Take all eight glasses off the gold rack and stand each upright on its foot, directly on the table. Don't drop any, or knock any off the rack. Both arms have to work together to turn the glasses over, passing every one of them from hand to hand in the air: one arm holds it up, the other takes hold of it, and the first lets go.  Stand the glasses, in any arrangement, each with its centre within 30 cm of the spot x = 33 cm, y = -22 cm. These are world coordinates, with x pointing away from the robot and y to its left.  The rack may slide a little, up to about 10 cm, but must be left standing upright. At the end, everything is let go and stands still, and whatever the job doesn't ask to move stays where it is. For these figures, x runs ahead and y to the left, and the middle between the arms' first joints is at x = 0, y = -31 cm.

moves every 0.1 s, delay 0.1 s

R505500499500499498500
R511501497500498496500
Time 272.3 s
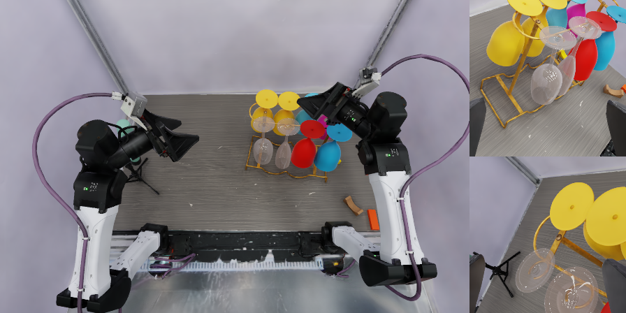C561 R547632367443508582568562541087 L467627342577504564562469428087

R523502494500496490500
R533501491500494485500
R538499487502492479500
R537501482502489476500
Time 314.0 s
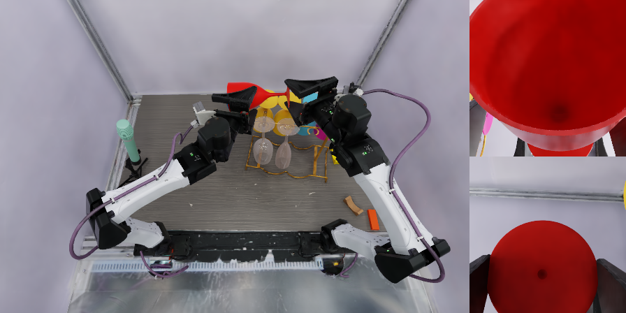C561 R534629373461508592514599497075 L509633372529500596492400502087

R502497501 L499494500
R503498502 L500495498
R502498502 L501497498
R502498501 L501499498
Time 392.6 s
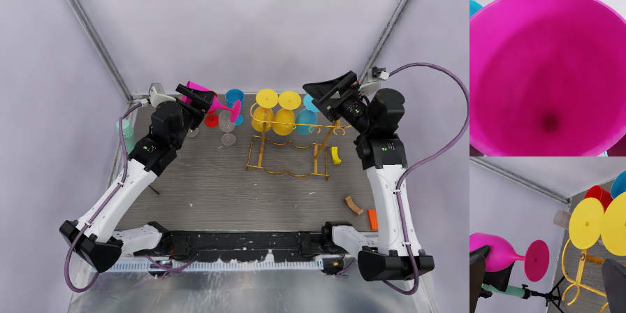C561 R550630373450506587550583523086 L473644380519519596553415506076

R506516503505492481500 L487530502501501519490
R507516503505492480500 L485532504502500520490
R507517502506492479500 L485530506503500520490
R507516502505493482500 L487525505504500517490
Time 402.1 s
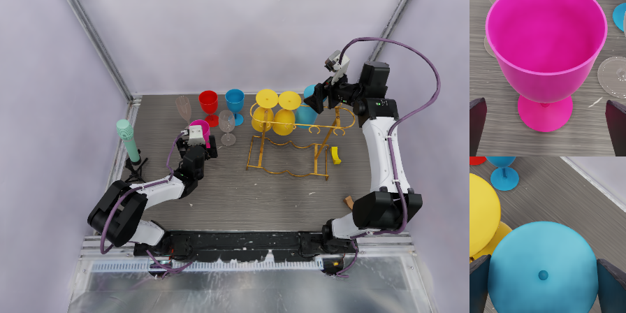C561 R560654396439535571572490568075 L459706383494524597600498506087

R506485529501501504490 L502467488498500492500
R512479535501503509490 L506461487499500486500
R518470540501506514490 L509462485499501481500
R521457545501508520490 L514462484498502476500
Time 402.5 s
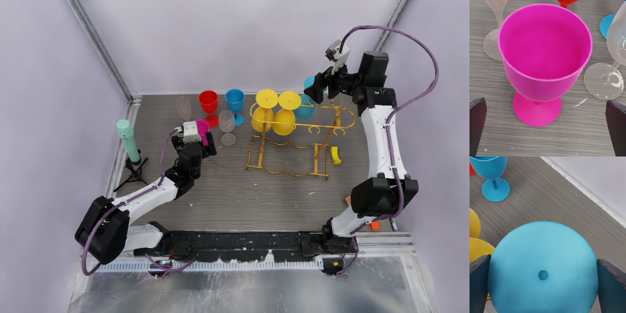C561 R561651406439533572574491567075 L460696380496525597599488507087

R519451544501509524490 L517460484499503472500
R509449535500508528490 L520459486499503471500
R501448526499508529490 L522461486498504470500
R495446517498508530490 L523461486498504470500
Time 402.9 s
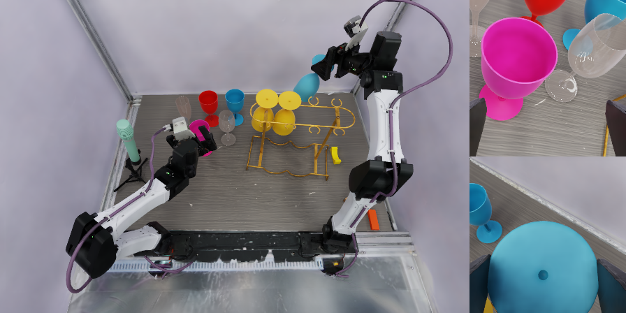C561 R566638419442520579581509558075 L464684376502524597592461508087

R492445512498508530490 L523460487499504470500
R488447506497509531490 L523458487499504469500
R486450502495509531490 L523457488500504469500
R481455496494508531490 L523455488500505469500
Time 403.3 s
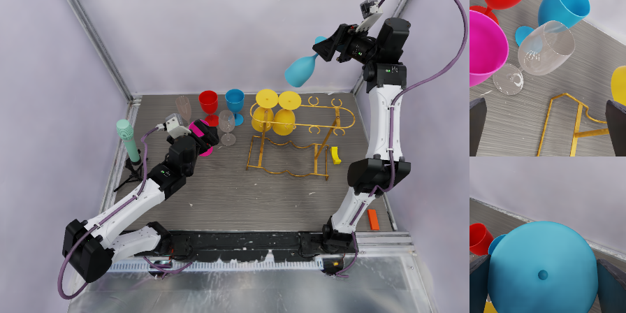C561 R563624421444508583580533551075 L470674373510523597578438507087

R479455490494508530490 L522454488500505469500
R479461483493508530490 L521454487500505469500
R479460473493509530490 L520453487501504468500
R478463461493509529490 L518453486501504468500
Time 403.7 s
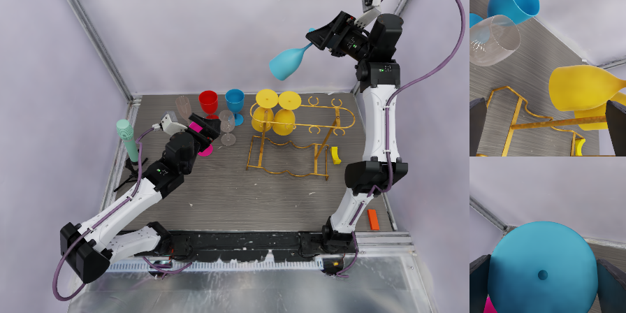C561 R557620420447504585572555542075 L475664371517520597561421505087

R479464455494509529490 L516452486501504468500
R480474454494508528490 L513452487501504469500
R483484458493508527490 L512453487501504470500
R489490471495507522490 L509461489501504476500
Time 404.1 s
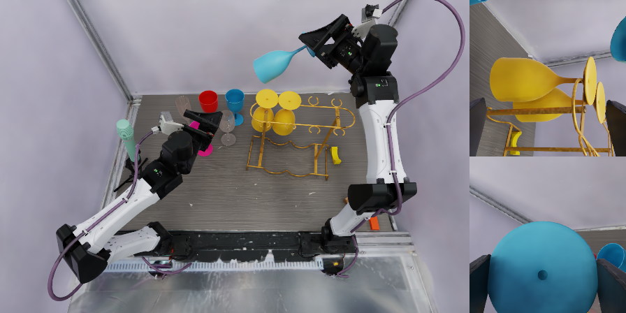C561 R547615403452502588557577529075 L480653369523513596533406505087

R491495474494507520490 L508463489502504477500
R491499474494507520490 L506462489502504478500
R491503474493506519490 L505462488502504479500
R489502469494505519490 L504458488504504478500
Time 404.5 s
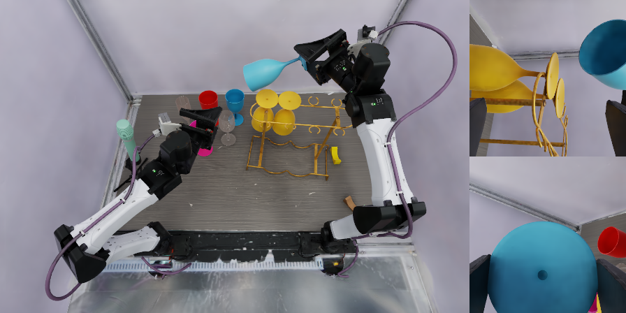C561 R543618395455504589546587519075 L482648367525510596518402506087

R490500468495506519490 L503458488504504478500
R491503470495506519490 L503462489504504480500
R492504473494505518490 L502465490504503483500
R495502480495506517490 L501468491504503486500
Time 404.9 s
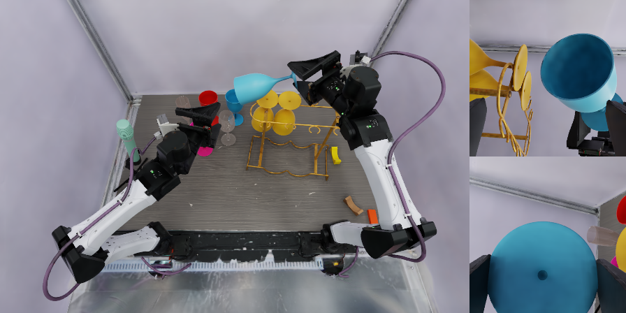C561 R537623384456507590534594509075 L483642366528506596502400506087

R496501485496506515490 L500471492504503489500
R497501489497505513490 L499472493505502491500
R498499491498505511490 L499473493505502492500
R500496495500504509490 L499475493505502493500
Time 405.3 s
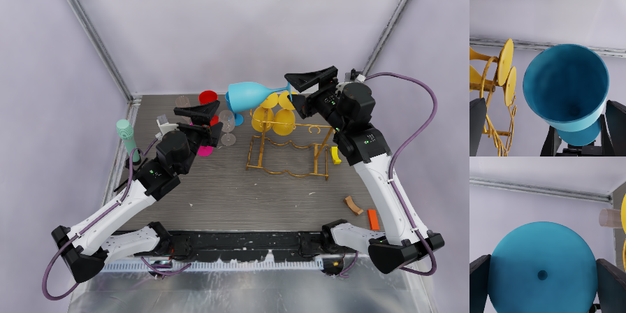C561 R535628376458509590523597501075 L483640365529504596494400506087

R500494496500504508490 L499476493505502494500
R500494497501503508490 L498477493505502495500
R500495497500503507490 L499477494505502495500
R499496496500503507490 L499478494505502495500
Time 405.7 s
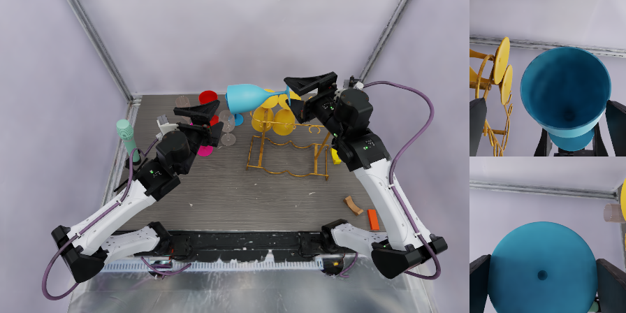C561 R534629374458510590518598498075 L483639365529504596493400506087

R499495496500503507490 L499480494504502496500
R500496497500503506490 L499487496503502497500
R501496500501503505490 L501495498
R502495502502502504490 L502501500
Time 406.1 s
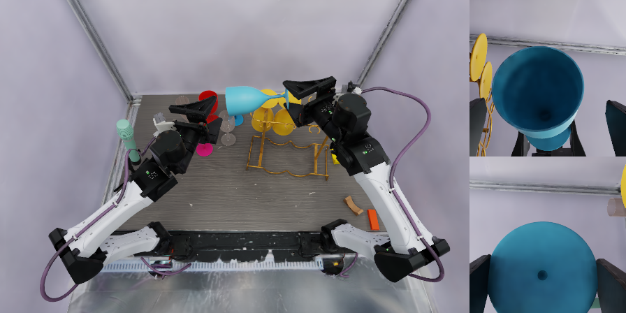C561 R533629372459510591515599497075 L482633364530498596488401502087

R502494503502502504490 L502504501
R502492503502502503490 L502505501
R502490503503502504490 L501505501
R502490503503502503490 L501505501
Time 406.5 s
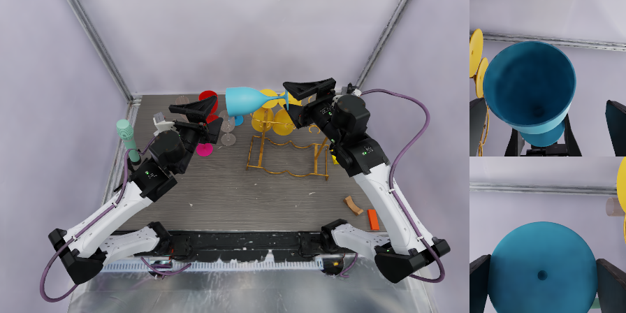C561 R533630372459510591515599495075 L483633363531497595488401501087

R501491502503501503490 L500505502
R501493502502501502490 L501505501
R500496501 L501504501
R501498501 L501504501
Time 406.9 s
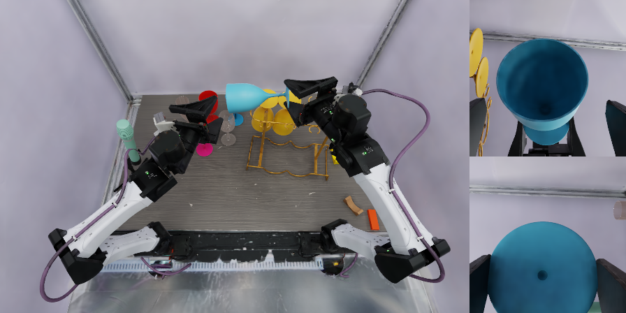C561 R533628373460507591512599497075 L483633363531497595488401501087

L500504502
L501504501
L501504501
L501504500
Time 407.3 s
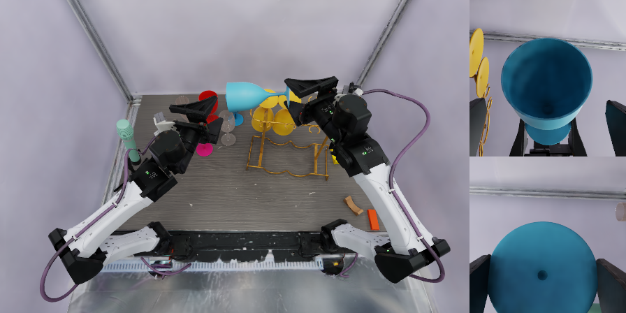C561 R533628373460507592512599498075 L483633363531498595488401502087

L500503501
L500503501
L500503501
L500503501
L500502500
L499502500
L499502500
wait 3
L504499501500497500500
L508497501500494500500
L521494500501494500500
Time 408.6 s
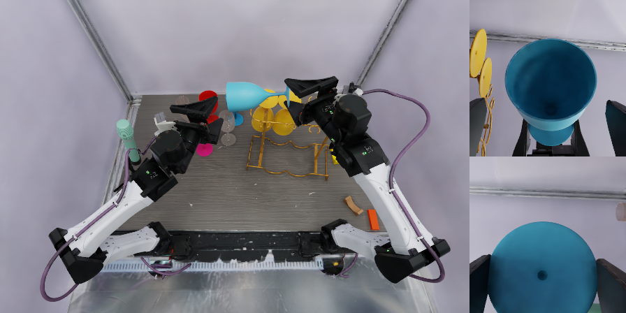C561 R533628373460507592512599498075 L484634363530499595490401503087

L532489498501494500500
L528480498503495498500
L528473500505496497500
L526473503505497496500
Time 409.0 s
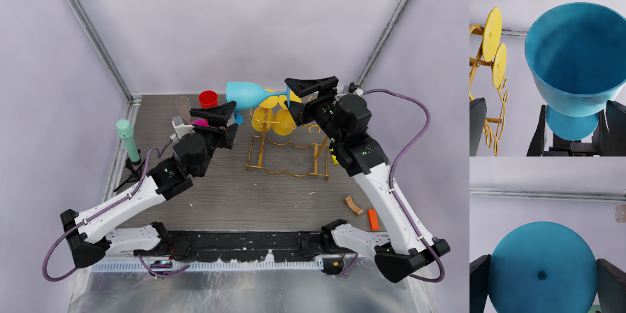C561 R534628373461507592512599497075 L496637362531503595493400506087

L522474504505498496500
L520477510504499497500
L516479512504500497500
L513478514504500496500
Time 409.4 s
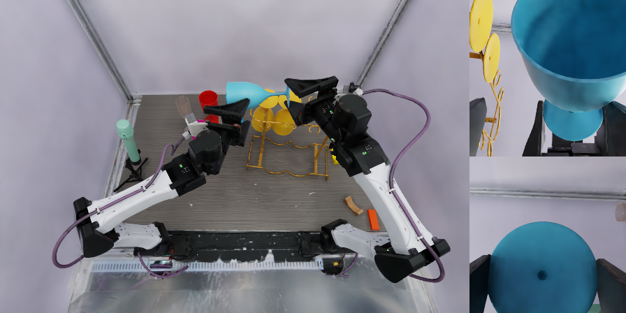C561 R534628373461507592512599497075 L504636364530503595494400505087

L509481514504501497500
L503483515503500497500
L500483515503500498500
R499498499 L499484514503499498500
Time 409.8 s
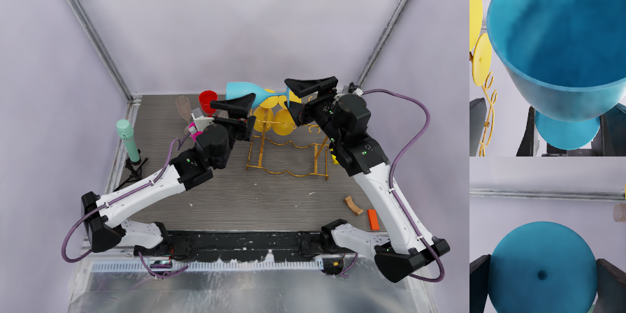C561 R534629373461508592513599497075 L508635367531502595493400504087

R499498499 L499485512503499498500
R499498499 L498487512502499499500
R500498499 L497488513502498499500
R499498499 L496489514502498499500
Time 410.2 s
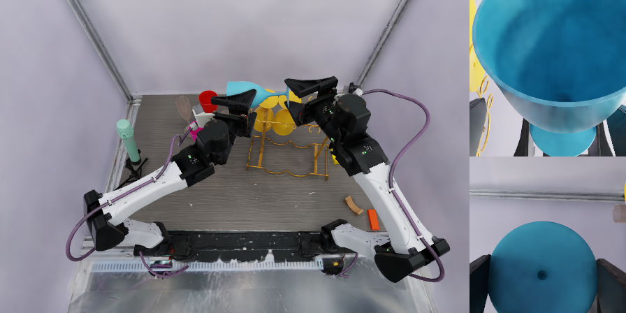C561 R534629373461508592513599497075 L508634370531501595492400504087

R500498499 L496490510
R500497499 L497490507
R500497500 L497490506
R500497500 L497490505
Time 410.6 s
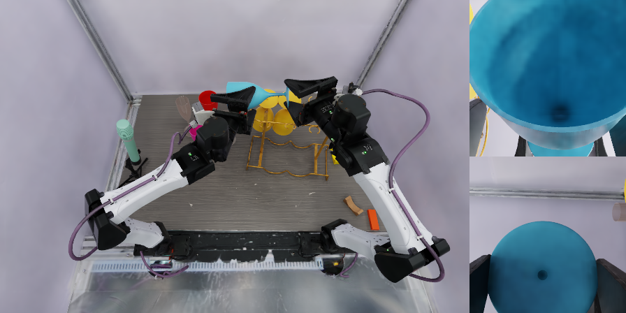C561 R534629373461508592513599497075 L508633371530501595492400504087

R500497500 L497491505
R500497500 L497490505
R501498500 L498491504
R501498500 L499493502
L500495499
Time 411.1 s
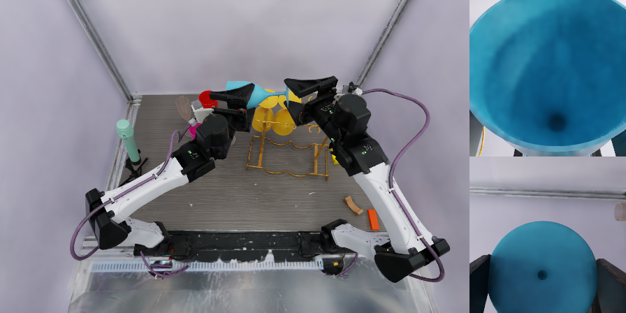C561 R533628373460507592512599498075 L507632373529500596491400503087

L500497499
L500497499
L500497499
L500498499
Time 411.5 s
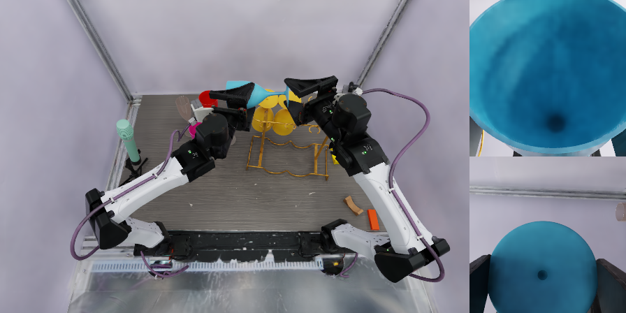C561 R533628373460507592512599498075 L507631373529500596491400502087

hold
hold
L500499499500500500474
L500499499500500500474
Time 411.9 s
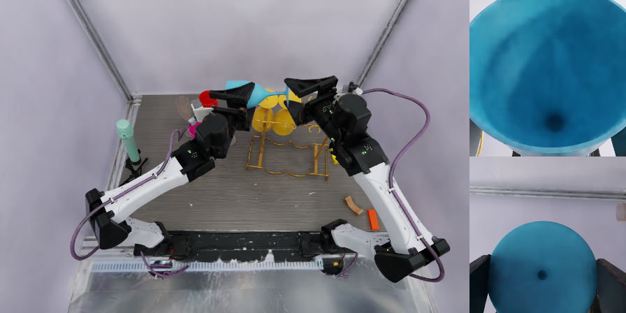C561 R533628373460507592512599498075 L507631373529500596491400502080

L500499499500500500481
L500501499500500500488
L500501499500500500488
L500501499500500500488
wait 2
R500500500500500500514
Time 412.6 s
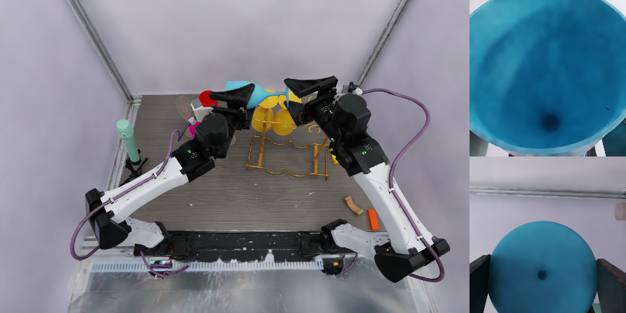C561 R533628373460507591512599497075 L507631373529499596491400502074

R500500500500500500514
R500500500500500500512
hold
R499503501
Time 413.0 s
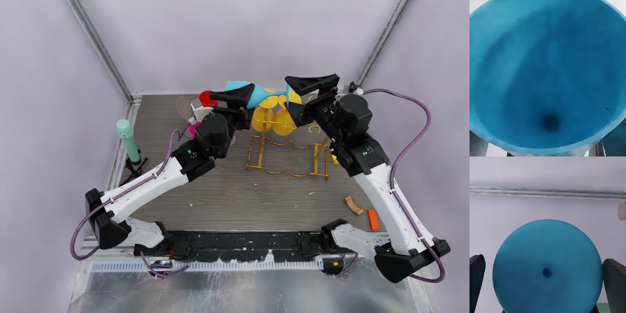C561 R533627373460506592511599498087 L507631373529499596491400502074

R499504502
R499504502
R503503501 L496502500
R507503500 L493502499500500501490
R514503498500499498500 L484504496500500505490
R520502496501499496500 L475505492500500509490
R520504495503497492500 L465509486501500516490
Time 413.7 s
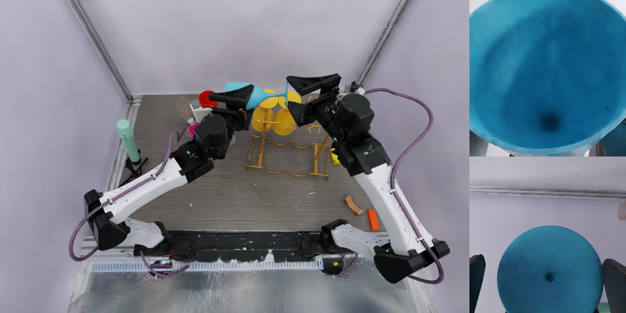C561 R536627373461506592511599498087 L506631372529499596492400502074

R515508494504494487500 L459512482501500521490
R505512496502493487500 L470511486500501518490
R500518500503491483500 L471516486500501521490
R498520502505489479500 L472523487499501524490
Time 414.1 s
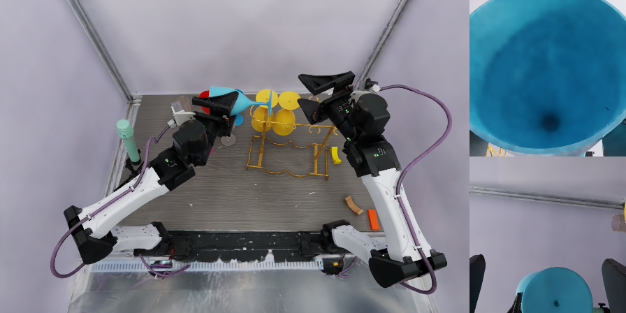C561 R542625372459503591519598505087 L493630366528500596507400498074

R499522505507489475500 L471535486499501530490
R500523508508488473500 L468536485499501531490
R498522508509487472500 L471538488500501531490
R499519507510487472500 L475543492500501532490
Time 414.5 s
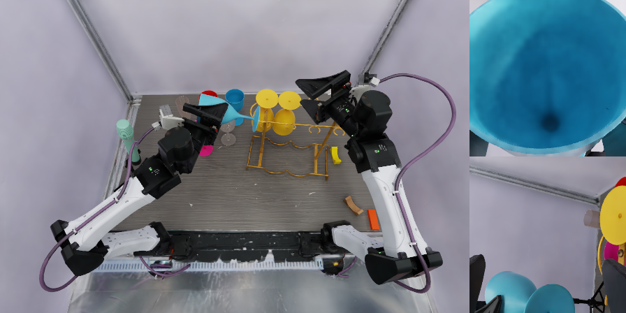C561 R543629374453506588535593512087 L485637362528506596528404498074

R499516505511487471500 L481549497500500533490
R500516504511487471500 L485552499499500533490
R501518504511487471500 L489552503500500532490
R502522505510488472500 L489550505501499531490
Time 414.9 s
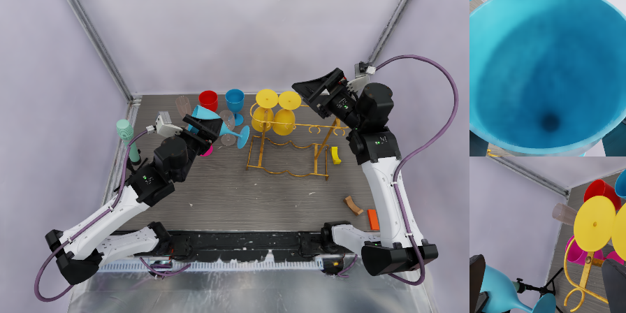C561 R543631376446508584554580527087 L479650360526514596555416497074

R502524506509488472500 L492549509502499531490
R502523506509488472500 L494545512504498529490
R503522506509488472500 L498540515505498527490
R503522505509489472500 L502540518505497527490
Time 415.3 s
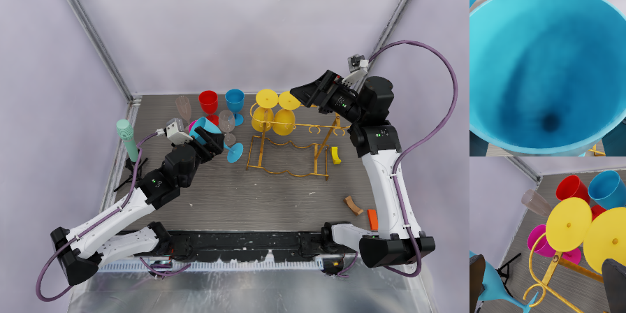C561 R544634378440512579569558543087 L477669361522522595580440496074

R503520503505491479500 L502527515504498520490
R503521503505491479500 L503526515505497519490
R503521503505491479500 L505526515506498519490
R503519503504492482500 L505522514505498515490
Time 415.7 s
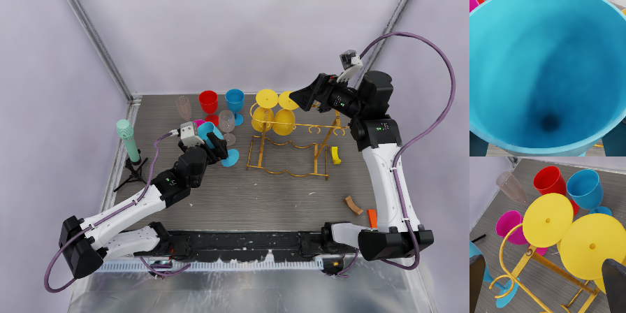C561 R545636379437517576574542552087 L478678364517525595590456495074

R504520503504492481500 L506529515504498518490
R504521504505491479500 L506529516505497519490
R503519503503493482500 L505521514505497515490
R504520504504492481500 L505528515504497517490
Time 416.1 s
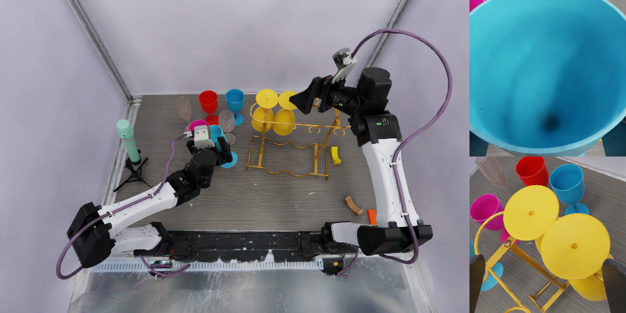C561 R545638381436521574577525559087 L480689368513526596597475494074

R504522503504491479500 L504528516505497518490
R503520502503492482500 L503520514505497514490
R502520502503492482500 L503527514504498513490
R502520501503492483500 L502525514504498510490
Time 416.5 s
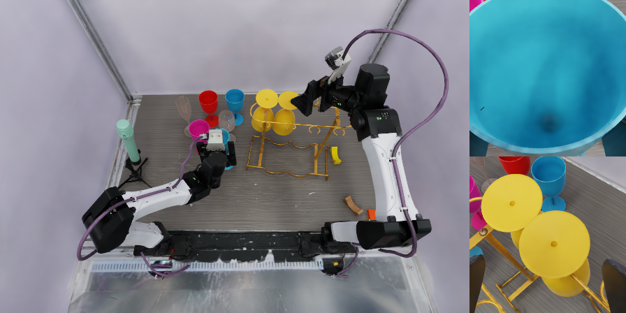C561 R547641383436527572576506565087 L482700372508527596600494494074

R502518501502493486500 L502519513505497507490
R501517501501494488500 L500522512504497505490
R499516500499495491500 L499517511504498502490
R499514499498496493500 L498514511504497499490
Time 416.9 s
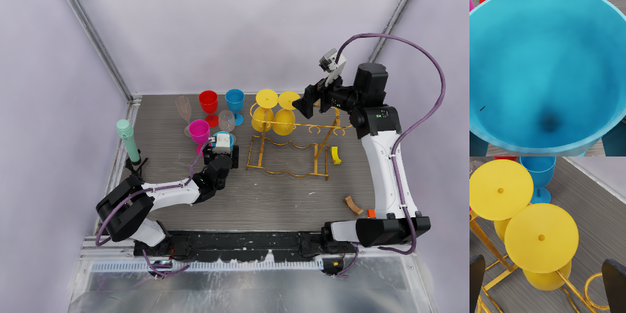C561 R548643383436531571573494568087 L483708374507526596600502493074

R498513499498497494500 L498512511503497499490
R498512498497497495500 L497511510502497499490
R498512499497498496500 L497509508502498498490
R499512499496498497500 L497510506
